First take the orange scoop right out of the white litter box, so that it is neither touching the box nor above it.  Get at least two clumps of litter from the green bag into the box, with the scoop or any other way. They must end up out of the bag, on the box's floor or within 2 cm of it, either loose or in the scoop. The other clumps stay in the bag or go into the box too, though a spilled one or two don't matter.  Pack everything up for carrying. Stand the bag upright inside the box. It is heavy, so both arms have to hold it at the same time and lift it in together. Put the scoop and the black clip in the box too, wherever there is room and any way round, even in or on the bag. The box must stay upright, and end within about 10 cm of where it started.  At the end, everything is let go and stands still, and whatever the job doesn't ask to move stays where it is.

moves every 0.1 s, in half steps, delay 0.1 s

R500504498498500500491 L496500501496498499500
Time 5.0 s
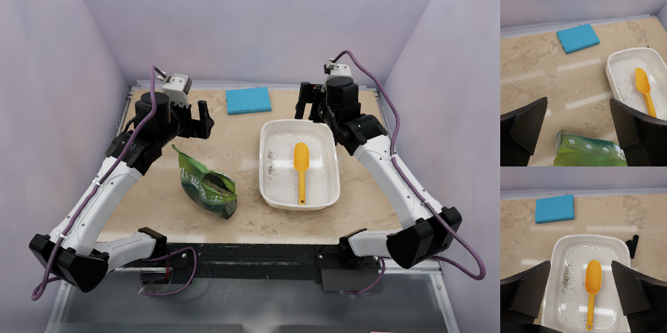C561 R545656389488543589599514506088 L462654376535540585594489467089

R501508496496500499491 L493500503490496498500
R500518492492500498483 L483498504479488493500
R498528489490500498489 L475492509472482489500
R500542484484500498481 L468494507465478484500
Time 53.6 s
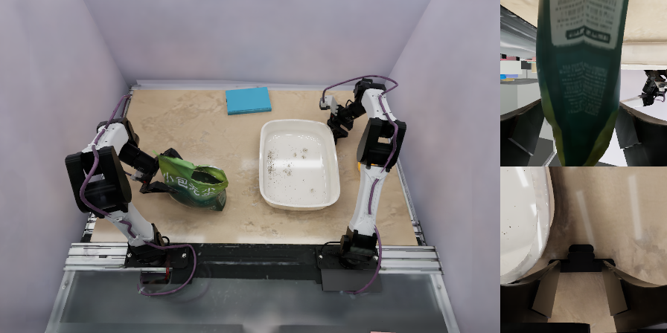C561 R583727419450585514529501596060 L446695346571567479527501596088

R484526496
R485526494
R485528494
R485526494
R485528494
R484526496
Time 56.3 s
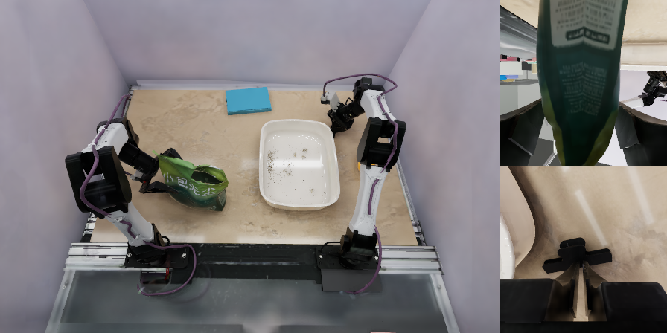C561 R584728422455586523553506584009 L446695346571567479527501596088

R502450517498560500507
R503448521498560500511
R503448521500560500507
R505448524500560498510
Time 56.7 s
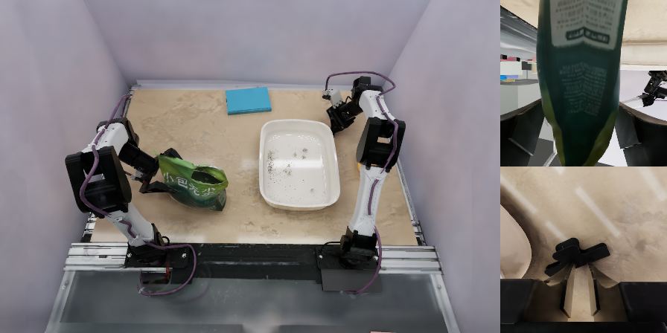C561 R584728422462588527574511567021 L446695346571567479527501596088

R507446524502560499505
R505448524502560499507
R505448524502560499500
R505448524503560497506
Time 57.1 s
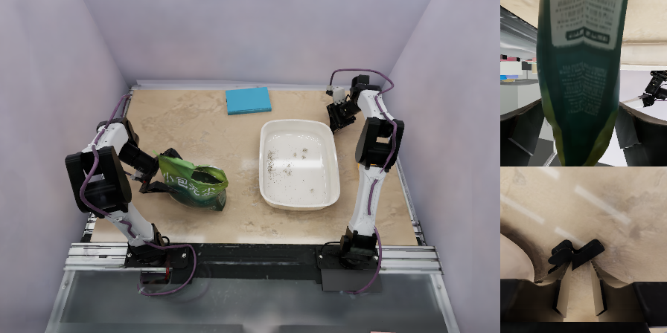C561 R585728423471590531589513544029 L446695346571567479527501596088

R506448526503558497500
R506448528503558497505
R507448532503560497500
R507454530503560497505
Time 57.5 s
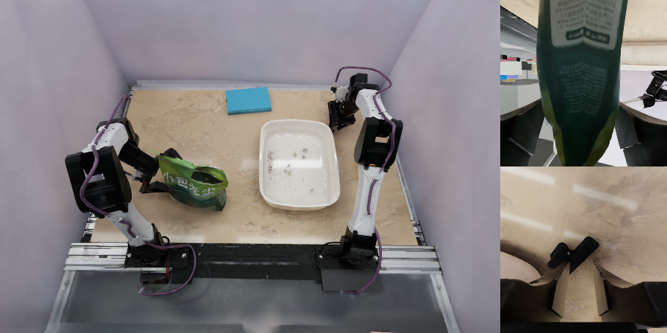C561 R585727424481592533597513519035 L446695346571567479527501596088

R507468522499560498500
R507484512492558498505
R508492510490558500500
R506492508492548498500
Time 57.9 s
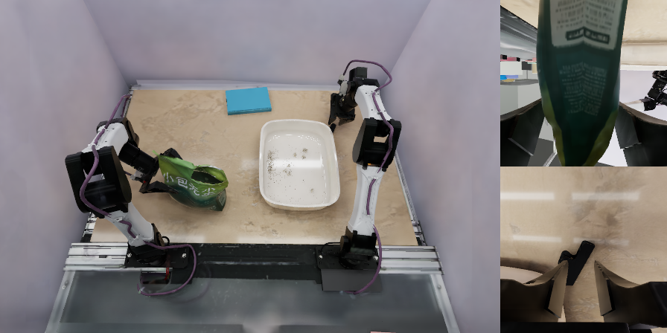C561 R585723428490593537599513494040 L446695346571567479527501596088

R507490504494538499500
R506486501497526497500
R505482503500516498500
R505484505501510496500
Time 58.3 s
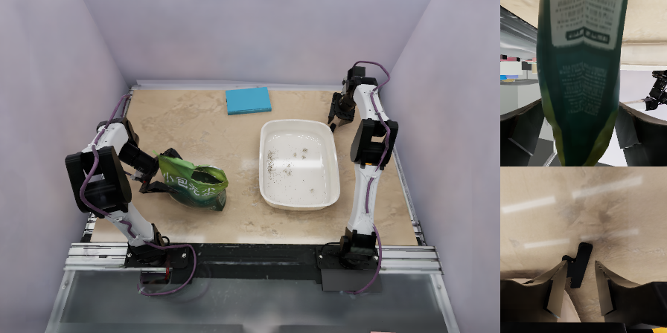C561 R586724428495594534596513477041 L446695346571567479527501596088

R503484503503506497500
R503484505503504497500
R503486505
R501486504
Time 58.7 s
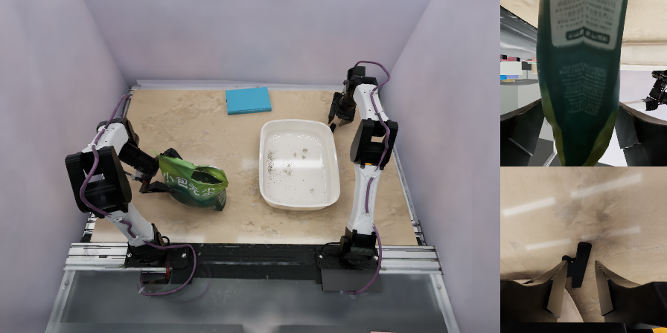C561 R586724428497594533596512474041 L446695346571567479527501596088

R501486504
R501488504
R501488504
R500490502
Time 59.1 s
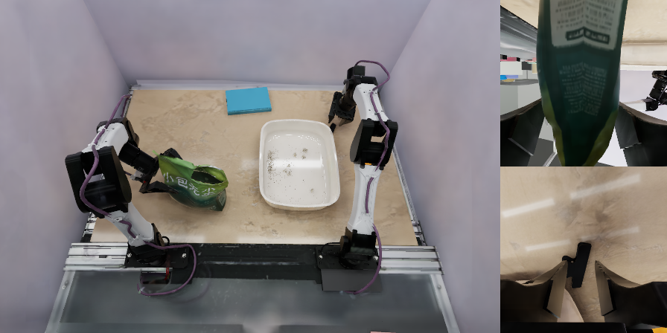C561 R586724428498594534596512473041 L446695346571567479527501596088

R500492500
R500494500
R500494500
R500494500
R500494500
R500496500
R500496500
R500496500
R500496500
R500496500
R500496500
R500496500
R500496500
R500496500
R497496497498502500500
R493498494496506501500
R483502486491514504511
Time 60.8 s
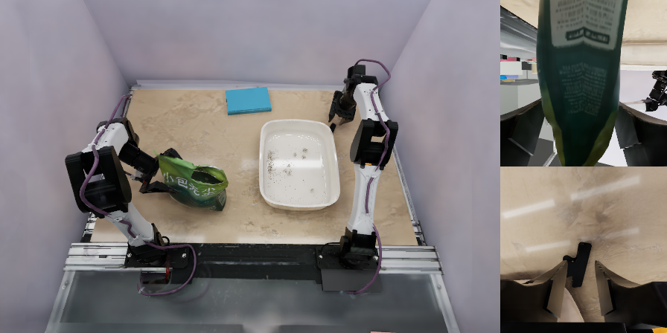C561 R586723428498594534596512473041 L446695346571567479527501596088

R475502482486520505511
R470502479484526507515
R469504476482530506508
R475516476481526504508
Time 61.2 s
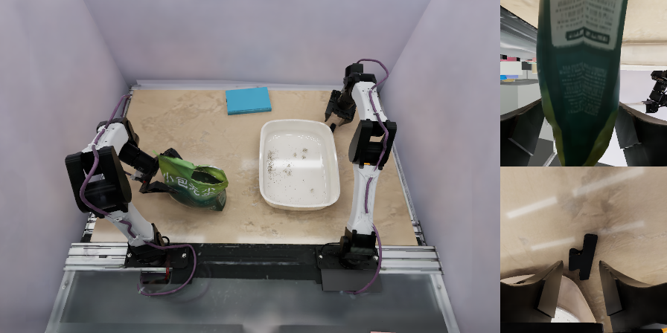C561 R583721426498595531594513468053 L446695346571567479527501596088

R483526475481524504500
R492530482483516502500
R499536487485512501500
R502538490488508499500
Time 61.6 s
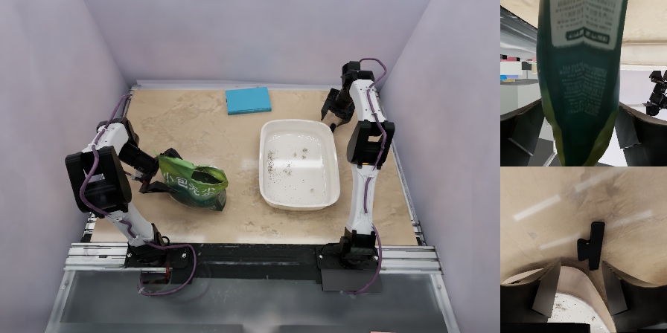C561 R580718424498596527590514458060 L446695346571567479527501596088

R502542492488506499500
R502546492488504499500
R502546492488504497500
R502544492490504498500
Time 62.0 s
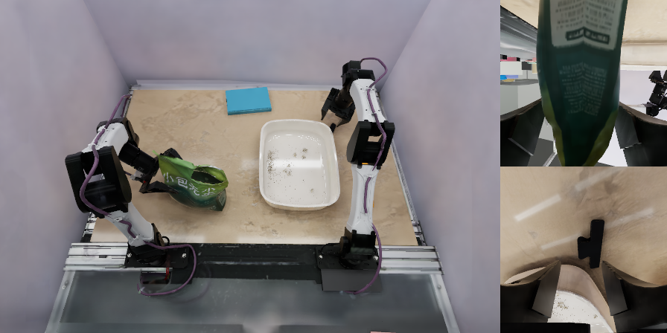C561 R580718424498596526589514456060 L446695346571567479527501596088

R501532494492502498500
R501516496
R500508498
hold
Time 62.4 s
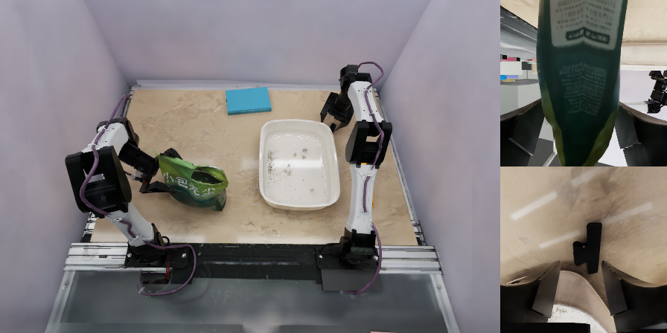C561 R580723423499597523588511455060 L446695346571567479527501596088

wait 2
R500502500
R500506498
R502510499
R503516497
R504512501
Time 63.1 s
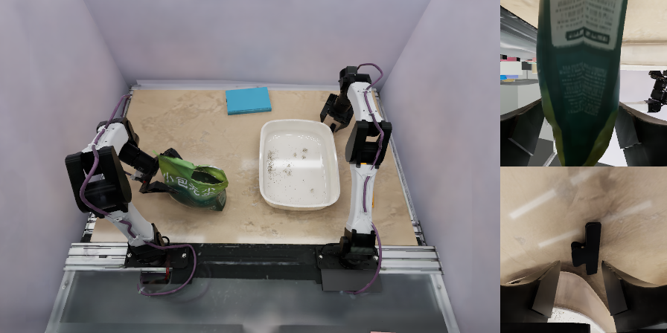C561 R580724422499598521588510455060 L446695346571567479527501596088

R504510507
R505504512508500500500
R505500514508500500500
R505502512508500500500
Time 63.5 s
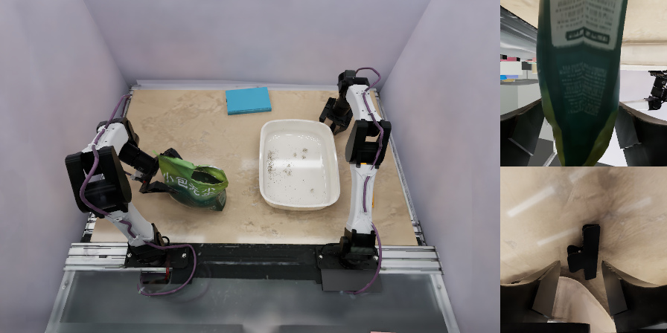C561 R580728421499598519588509454060 L446695346571567479527501596088

R505498514510500500500
R505500512508500500500
R505498512508500500500
R500500500500500500500
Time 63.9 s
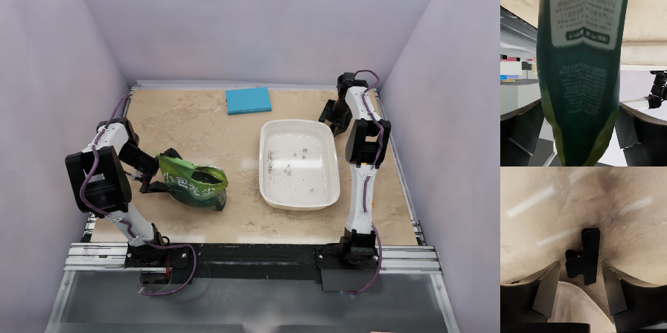C561 R580730421499598519588510454060 L446695346571567479527501596088

hold
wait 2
R500500500502500499460
R500502500504500499460
R500502500504500499460
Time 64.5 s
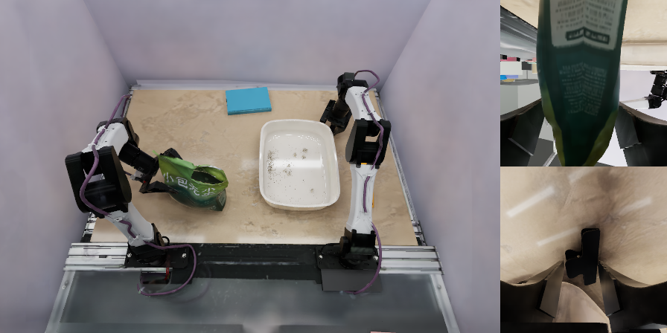C561 R580730421499598519588509454046 L446695346571567479527501596088

R500500502504500499460
R500500502502500499460
R500500502502500499460
hold
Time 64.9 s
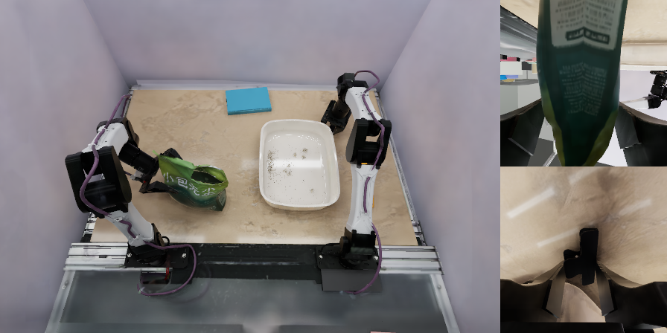C561 R580730421500598520588510454042 L446695346571567479527501596088

R506494501
R510486500502498499490 L498502500
R521464497504494499490 L498502501500498502500
R532442493507490497490 L498504501501498504500
R539408493513484497490 L495506503501496506500
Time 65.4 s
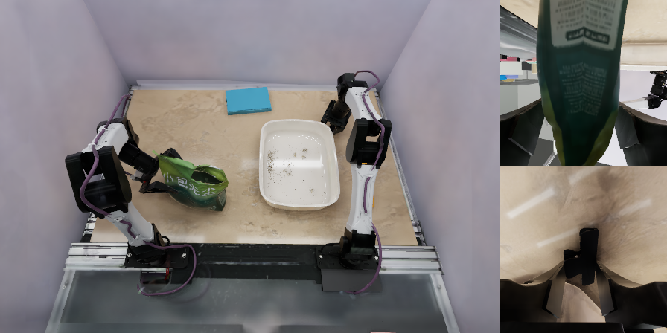C561 R580730421500598520589509455042 L446695346571567479527501596088

R539376491519478496490 L495506503502496509500
R536342488528470494490 L493506503502494511500
R526322484532464495490 L494506501504496511500
R510338465526456496490 L494506501503496513500
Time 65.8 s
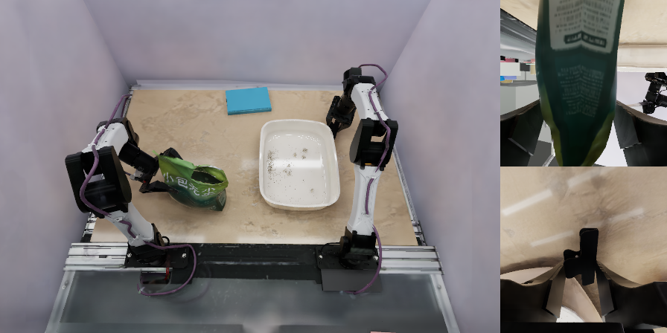C561 R583723420500597523592509462042 L446696347570568480526502597088

R498364448518450494490 L494506501503496513500
R481406426505446495490 L494506499504496511500
R465430412495442495490 L494506499502496509500
R441452410493440494490 L495504497503498507500
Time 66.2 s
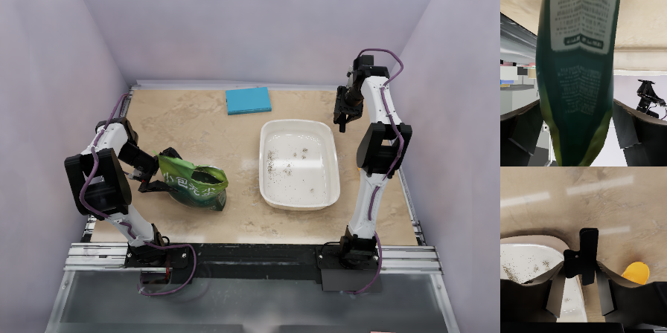C561 R584703415499594533598508481042 L445696347568571482524502597088

R418462411495438497490 L497504495501498506500
R396476410494438499490 L497504493
R391480415498440500490 L499502494
R394484420498442501490 L499502494
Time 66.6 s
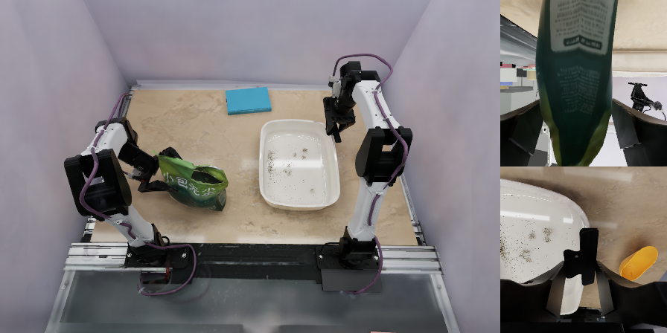C561 R572701399494597524599504511042 L444697348567573483523501597088

R397486422497442503490 L499502494
R400486427499444504490 L499504498
R400488425499444504490
R398492418499444504490
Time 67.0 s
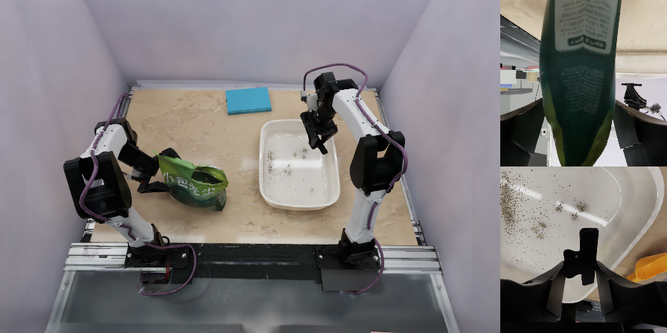C561 R556702386490598515593504537042 L444697347566574483523501597088

R396494420499444506490
R396500418500446508490
R397504420500448508490
R405508424500450510490
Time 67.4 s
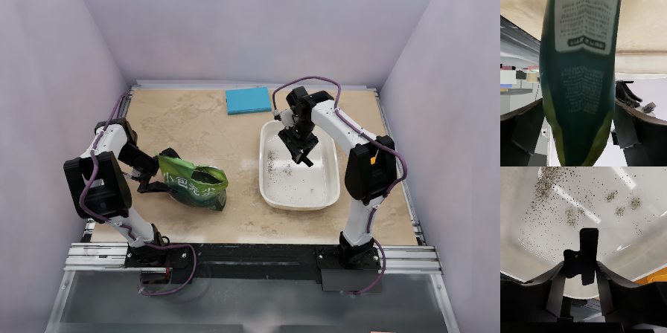C561 R540705373489599507579505561042 L444697347565574484523501597088

R410510429500452510490
R432524449501460513490
R452538466501466513490
R474538488503478513490
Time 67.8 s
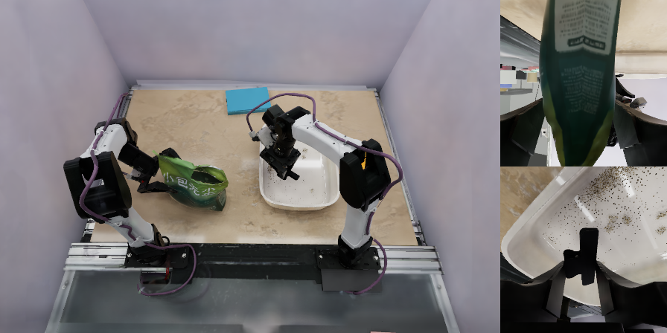C561 R528711361488599501563507577042 L444697347565574484523501597088

R481530502505484512490
R482512508505490512490
R482500508504492511490
R484494507502492511490
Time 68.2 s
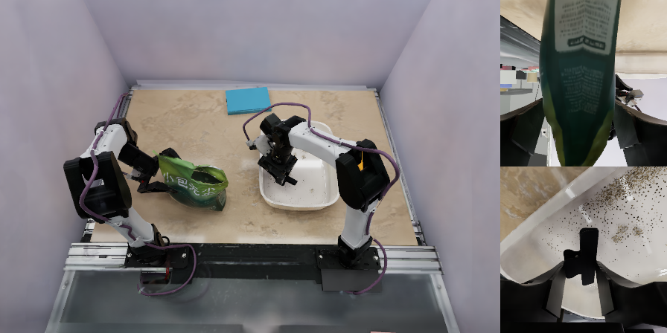C561 R527716360487599501558507581042 L444697347565574484523501597088

R489494502500494508490
R489494502500494508490
R490494500500494508490
R490494500500496508490
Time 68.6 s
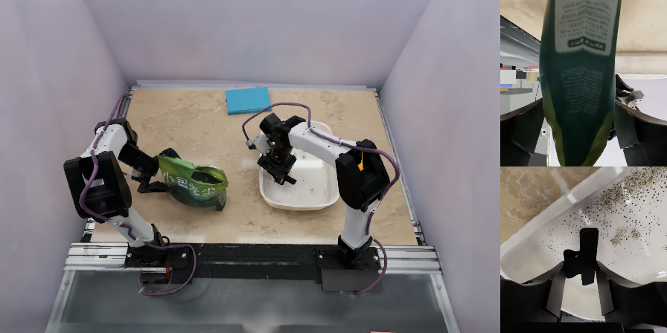C561 R527716361486599502558507581042 L444697347566574483523502597088

R494494501501498506490
R496494499
R500494500
R502494500
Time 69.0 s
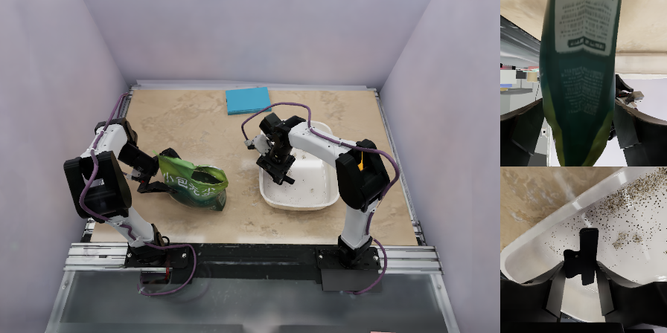C561 R525716361483599501556509583042 L444697347566574483523502597088

R502496500
R502496500
R502496500
hold
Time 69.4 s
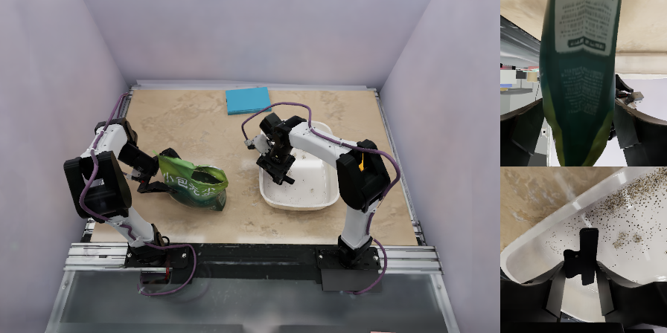C561 R525716361482598501555509583042 L444697347566574483523502597088

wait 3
R504510501
R505518503500500500490
R507538506500500502490
R506552508499500504490
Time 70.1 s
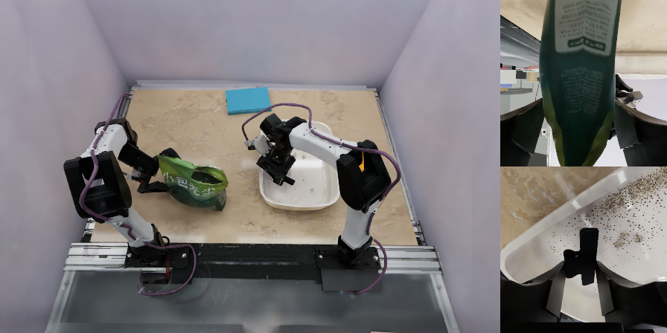C561 R525717360482598501555509583042 L444697347566574483523502597088

R504558511
R501558513501500506490
R497548514
R496544509
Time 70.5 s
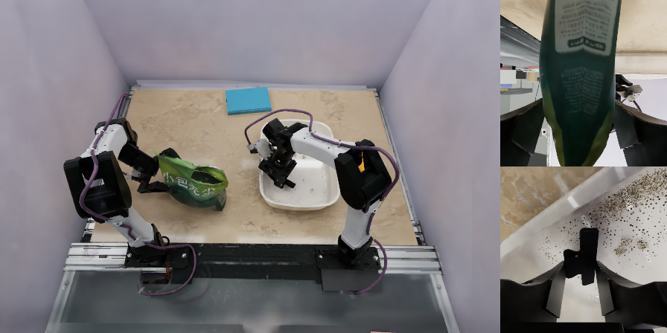C561 R527723360481598502556510582042 L444697347566574483523502597088

R496534507
R499528506
R504524509
R509524512495498497490
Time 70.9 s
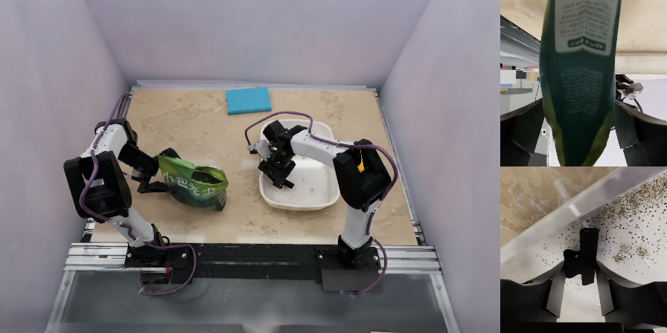C561 R526725361479598504555509583042 L444697347566574483523502597088

R520524527495498497490
R527520543495498497490
R529516558
R530508567
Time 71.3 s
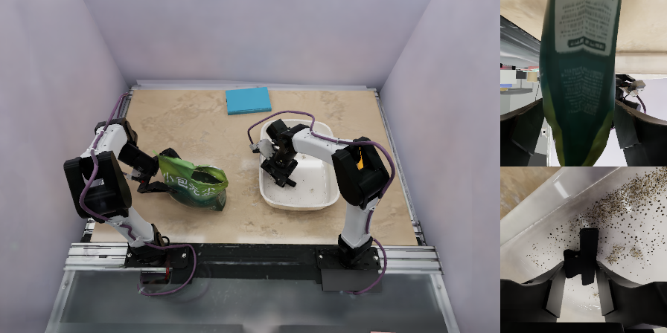C561 R529727365480598503556509582042 L444697347566574483523502597088

R530508563496496499490
R534510557494496499490
R535512553492496498490
R535512553492496498490
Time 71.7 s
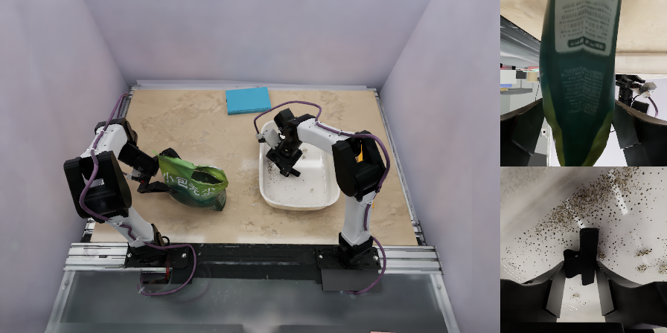C561 R533726374479598505557508582042 L444697347566574483523502597088

R537514554490494498490
R537514554490494498490
R537512554490494498490
R538512550492496498490
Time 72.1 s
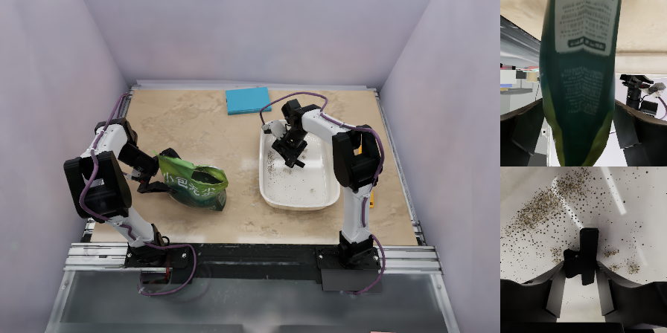C561 R539726385479598505556508582042 L444697347566574483523502597088

R537512546490496500490
R535514543490496500490
R527516533490496500490
R520516521490496500490
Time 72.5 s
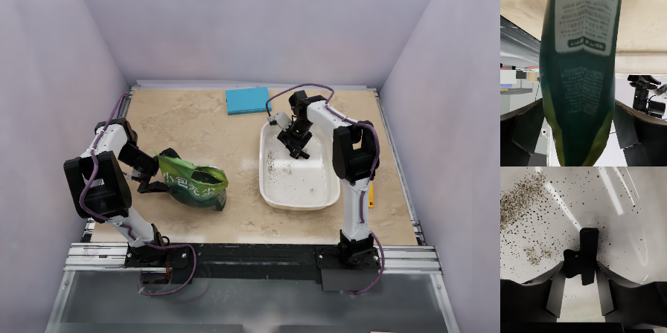C561 R544726394479598505557508582042 L444697347566574483523502597088

R511516505490496500490
R504514499490496500490
R503514497490496500490
R503516497492498500490
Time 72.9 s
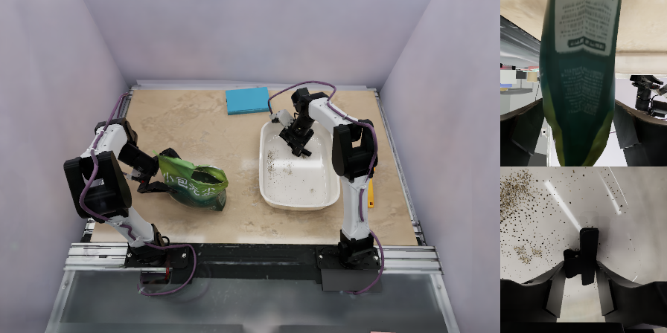C561 R546726396479598504556508583042 L444697347566574483523502597088

R502516499492498500490
R502518499492500500490
R502516499492500500490
R503510497
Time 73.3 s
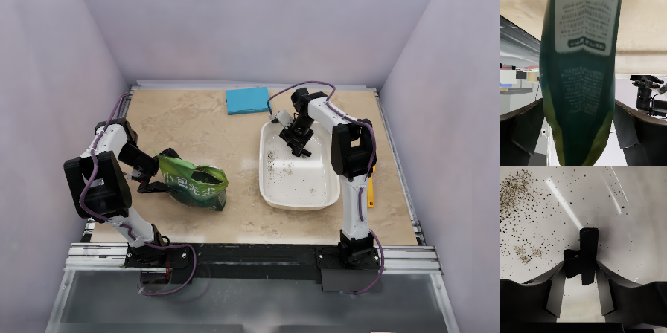C561 R546727396479598502555510583042 L444697347566574483523502597088

R503510497
R503510497
R503510497
R502510499
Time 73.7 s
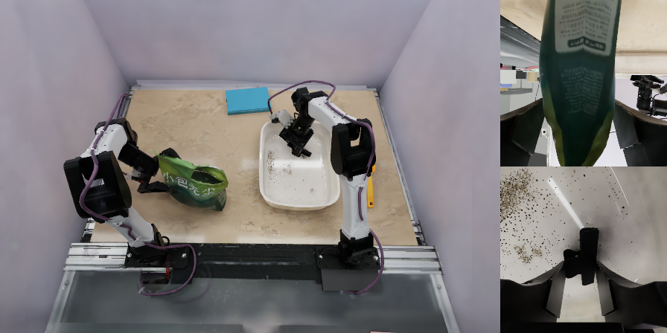C561 R546727396479598501555511583042 L444697347566574483523502597088

R499504494
R498498491
R488488473
R479478456
R462476425
R448474399
R429476381
R421474383
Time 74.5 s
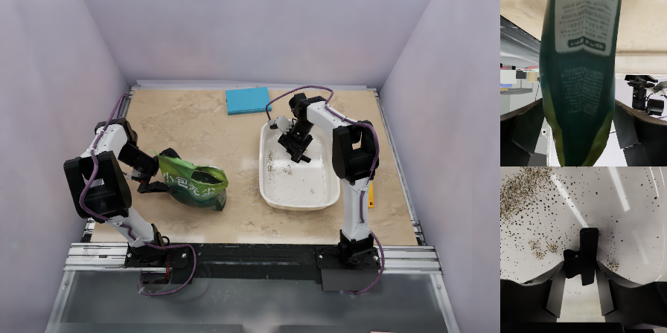C561 R543727386480598497554513583042 L444697347566574483523502597088

R421474391507504504490
R423476398507506504490
R435484417509508504490
R446490434509510504490
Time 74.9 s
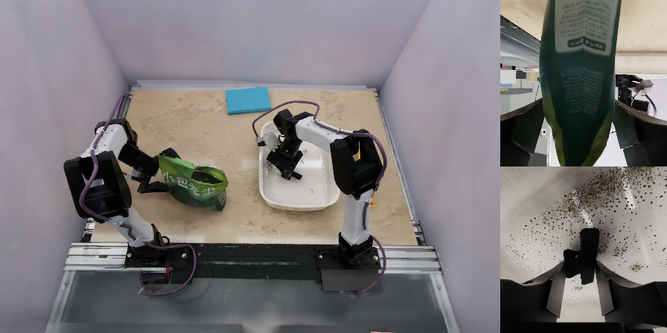C561 R533726368481598495552515584042 L444697347566574483523502597088

R463496467511510505490
R475498492513510505490
R482500508515508506490
R485506511515506506490
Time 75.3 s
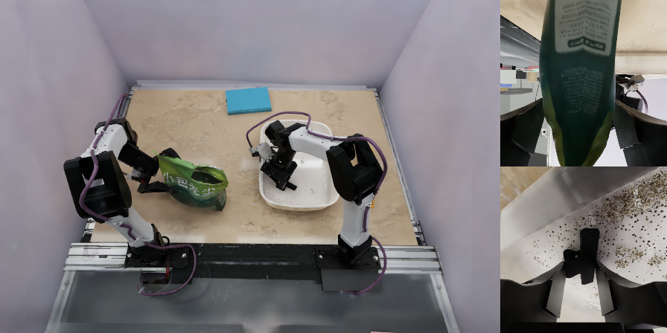C561 R529729361481598494553516583042 L444697347566574483523502597088

R488506507513504505490
R488508507511504505490
R488508507511502505490
R488508507510502502490
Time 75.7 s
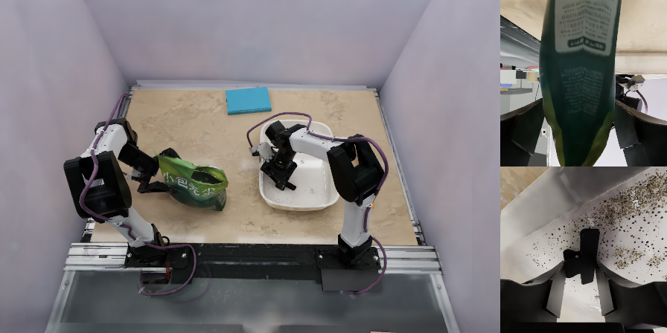C561 R529729361481598495554515583042 L444697347566574483523502597088

R488508507510502502490
R488508507510502502490
R488508507510502502490
R488508505510502502490
R488508507510502502490
R488508507510502502490
R490506506510502502490
R490504506512502503490
R494502509512502503490
R497498512512502503490
R505496524512502503490
R512496536512502501490
